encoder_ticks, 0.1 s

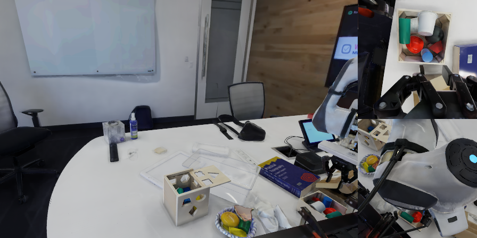R joints -22 23 -5 -151 34 171 18, 333 -206 143, 1 6 -100, 98 18 2, 39. Camera -147 609 661, 90 -28 -35, -29 -96 3
1803,2305,1988,332,2437,3998,2250,39

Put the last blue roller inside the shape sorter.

1794,2392,2041,346,2472,4098,2251,39
